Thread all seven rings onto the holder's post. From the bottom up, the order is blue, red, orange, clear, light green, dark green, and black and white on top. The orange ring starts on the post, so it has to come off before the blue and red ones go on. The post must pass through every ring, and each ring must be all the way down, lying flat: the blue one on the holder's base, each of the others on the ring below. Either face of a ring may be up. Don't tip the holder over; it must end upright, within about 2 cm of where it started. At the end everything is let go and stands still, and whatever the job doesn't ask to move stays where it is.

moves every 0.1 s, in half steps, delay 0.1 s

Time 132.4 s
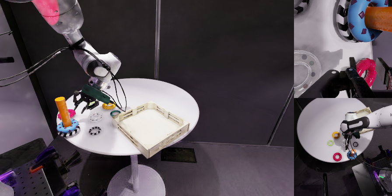C529 R407616422439578484425437479036e421482349

R466516588499510504500
R469528576499510504500
R473534565499510502500
R477538553497510501500
R478538547497508501500
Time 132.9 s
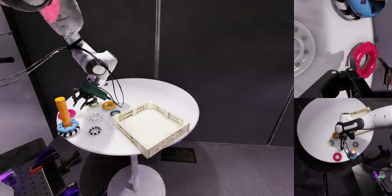C529 R402618430439578485425438479036e420485353

R482534542497508501500
R485530539497508501500
R488528536497508501500
R489528534497508501500
R490528532497508501500
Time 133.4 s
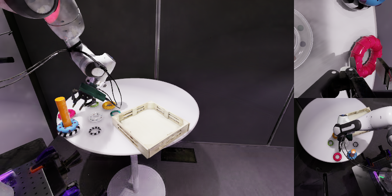C529 R399621434439578485425437479036e421488356

R492526531497508501500
R494522528498508499500
R497518525498508499500
R498516523497506501500
R497516520496506500500
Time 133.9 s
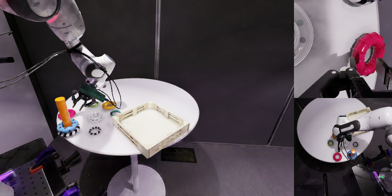C529 R399622435439578486425438479036e421490358

R497516520496506500500
R495514518497506501500
R495510513
R497506507
hold
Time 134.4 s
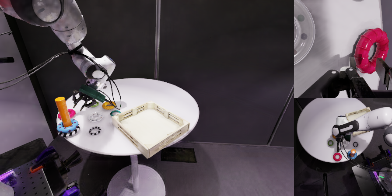C529 R398624437439578486424437482036e422492359

R502496501
R503494499
R501494496
R502496494
R502496494
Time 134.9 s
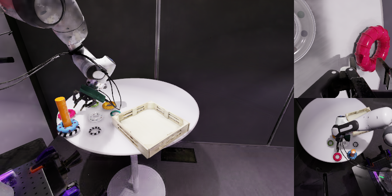C529 R398624438439578487424437482036e423492359

R500496494
R500498494
R498498493
R498498493
R498498495
R500498496
R500496496
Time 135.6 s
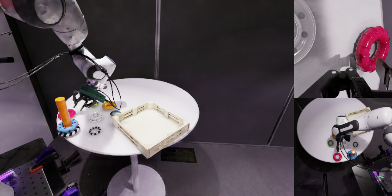C529 R398624438438578486424437482036e423492359

R501496496
hold
hold
hold
hold
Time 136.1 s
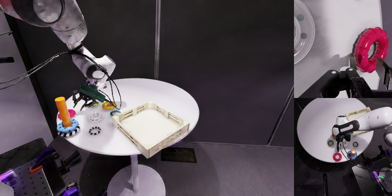C529 R398624437439578486424437482036e422492358

hold
R487516499
R475526497
R468532499
R466534500
R468534505
R473532509
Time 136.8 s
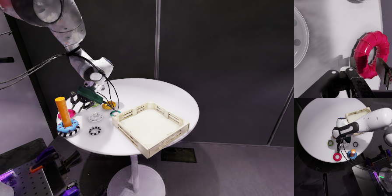C529 R395627435439578486424438482036e422492359

R477530510
R481524510
R481522510
R481522510
R483520511
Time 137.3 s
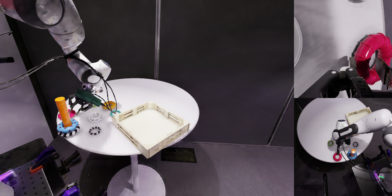C529 R392629435440578486424438482036e422493360

R483520511
R485520511
R487518512
R489516513
R489514513
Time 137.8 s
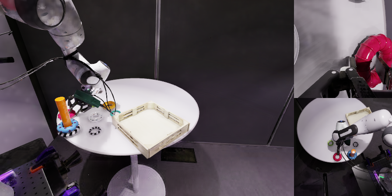C529 R391631434440578486424438482036e422493360

R491512513
R491510513
R493508512
R496506511
R497506507
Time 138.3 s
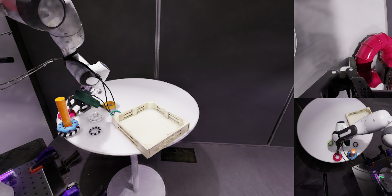C529 R390632435439578486424438482036e422494361

R499506504
R499506502
R499506502
R500506500
R500506500
R500506500
R500506500500500500464
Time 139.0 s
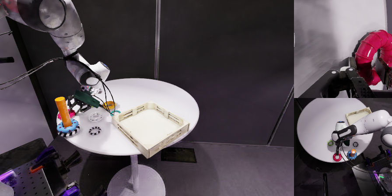C529 R390632436439578487424437482035e422495361

R500506500500500500464
R500506500500500500468
R504500500500500500477
R504500500500500500477
R504500500500500500477
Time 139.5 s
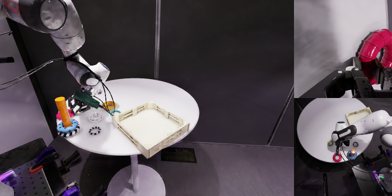C529 R390632436438578487424437483024e422493360

R504500500
R504500500
R504500500
R504500500
R507454494
R511406489
R515362478
R521324463
R519352456
R520350443
R517352434494498498490
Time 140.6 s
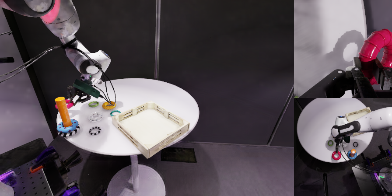C529 R393612437438578489425437481024e418484354

R514340430494498498490
R513372439
R514366437
R518366425
R525356413
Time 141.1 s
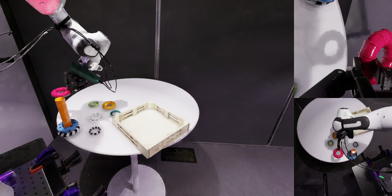C529 R395590432438577488425437481024e410473343

R535380398
R544408386
R545436378
R531460398
R530476400
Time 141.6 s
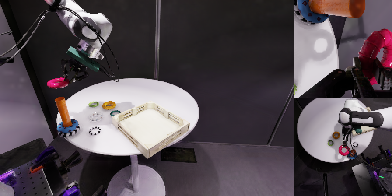C529 R404575419439578487424437482024e402465333

R529484402
R529488402
R530488406
R521486422
R510494440
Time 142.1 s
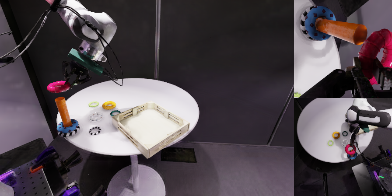C529 R410576409438577488425437482024e399463328

R501502453
R498508461
R498512465
R503514469
R506516472
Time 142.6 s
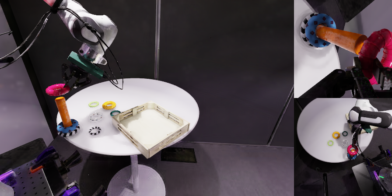C529 R409578406437577487425436482024e398463327

R507518475
R507518477
R507512477
R506508479
R508502479
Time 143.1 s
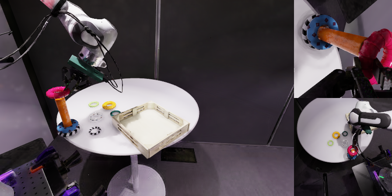C529 R409581405437577487425436483023e399463328

R508500479
R508498479
R508498479
R508498479
R507498481
R506496483
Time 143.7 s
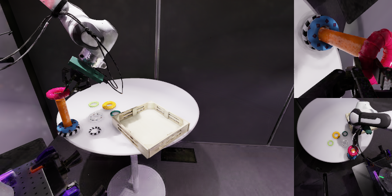C529 R409581404437577487425436482023e399463327

R502496488
R500496494
hold
hold
hold
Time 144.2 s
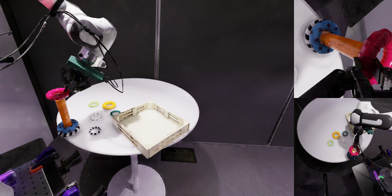C529 R410581402439578487424438482023e397462326

R497502503
R499502504
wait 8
R500498504
R502498505
R501498503
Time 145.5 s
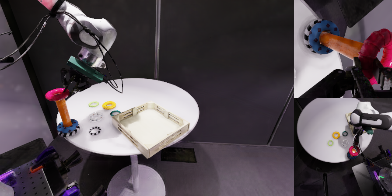C529 R410581402439578486424437482023e397462326

hold
R499506502
R496514505
R496528505
R497538503
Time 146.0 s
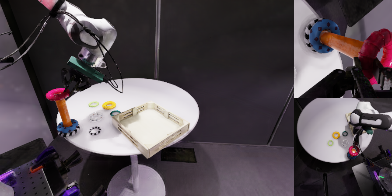C529 R410582403439578487424437482023e399463327

R498548499
R497552497
R495570496
R493586495
R493574495
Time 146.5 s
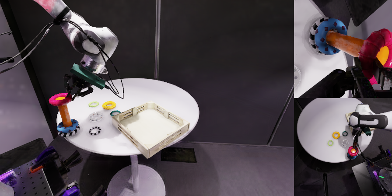C529 R411591404439578487424437483023e404465330

R491580495
R493584495
R494576493
R495574492
R495568492
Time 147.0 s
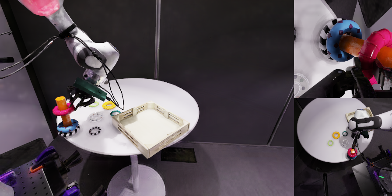C529 R410605404438578487424437483023e411470335

R497560492
R497552490
R499544491
R499532491
R499528491
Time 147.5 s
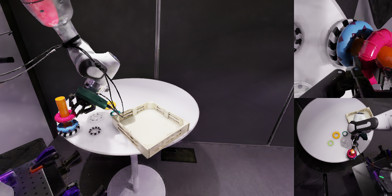C529 R409613404438577487425437483023e417473338

R501524492
R501526492
R501528492
R501526492
R501522492
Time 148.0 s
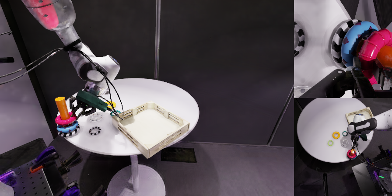C529 R409616404438577487424437483023e418475340

R501516492
R503510493
R503508493
R503506493
R500506494
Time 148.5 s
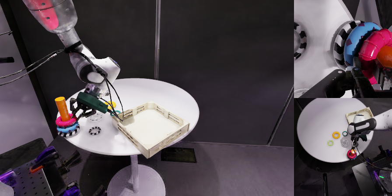C529 R410618404438578487424437482023e419475340

R500504496
hold
hold
hold
hold
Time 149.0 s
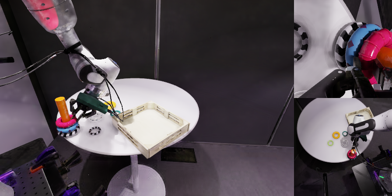C529 R410619403439578486424437482023e418476341

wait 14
R502496501500500500514
R506496502500502500511
R519494505500502500511
R533490509
R552484526499506502500
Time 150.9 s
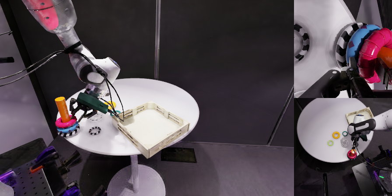C529 R412618404439579487423438483034e419475341

R569478544499512502500
R570476551497514503500
R571480562496518505500
R566488568493522506500
R565494576493524508500
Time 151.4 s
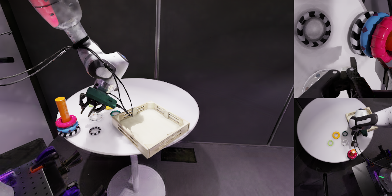C529 R425613413441581495420441488034e421477341

R548500564492520510500
R547510567492520510500
R547516574492522510500
R551522584492526510500
R541520572492522510500
